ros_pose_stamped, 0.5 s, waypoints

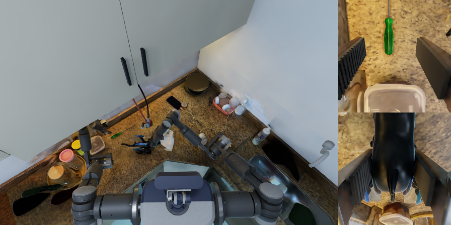R 434 150 149, 5 35 -94, -100 7 -3, 39. L 532 463 159, 18 -28 -94, -84 -54 0, 54. Camera -87 35 1383, 53 -1 -85, -2 -100 0
right_pose: {position: {x: 0.4337, y: 0.1497, z: 0.1490}, orientation: {x: -0.673, y: 0.718, z: 0.109, w: 0.140}}
right_gripper: {position: 0.0392}
left_pose: {position: {x: 0.5323, y: 0.4627, z: 0.1586}, orientation: {x: 0.865, y: -0.473, z: 0.147, w: 0.079}}
left_gripper: {position: 0.0541}

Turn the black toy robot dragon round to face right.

right_pose: {position: {x: 0.4337, y: 0.1497, z: 0.1490}, orientation: {x: -0.677, y: 0.714, z: 0.108, w: 0.142}}
right_gripper: {position: 0.0748}
left_pose: {position: {x: 0.5324, y: 0.4631, z: 0.1580}, orientation: {x: 0.864, y: -0.475, z: 0.145, w: 0.084}}
left_gripper: {position: 0.0551}
